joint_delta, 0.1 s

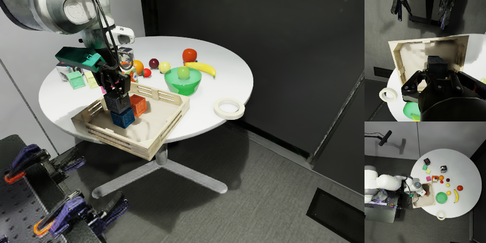R joints 4 14 5 -143 -7 155 6, 462 76 114, -1 -2 -100, -17 98 -2, 48. Camera 190 -440 483, 57 50 -65, 65 -76 -1

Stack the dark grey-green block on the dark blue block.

R491513508505520518470461
